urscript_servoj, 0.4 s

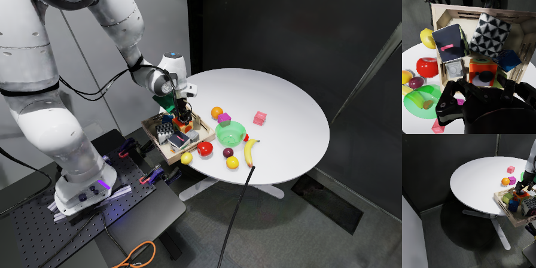R joints 5 16 -1 -146 0 163 8, 456 29 92, 1 0 -100, 7 100 0, 88. Camera 55 -542 758, 46 48 -75, 73 -69 0
servoj([0.0829, 0.2755, -0.0181, -2.5505, -0.0036, 2.8364, 0.1481])
rq_move(0)

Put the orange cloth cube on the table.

servoj([0.0747, 0.3487, -0.0057, -2.5334, 0.0032, 2.8907, 0.1314])
